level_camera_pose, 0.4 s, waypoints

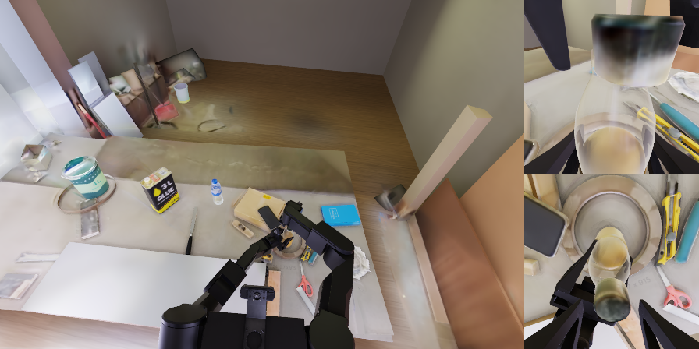R 161 1090 667, -2 100 0, 87 1 -50, 52. L 167 1180 682, 83 14 54, 54 1 -84, 55. Camera 1281, 1 72 69, 100 -2 0
R540772417498600500587501450052 L542795421583514554554501416055

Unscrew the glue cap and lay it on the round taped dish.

R542772417501600500586499449054 L542796420583514554555500416043
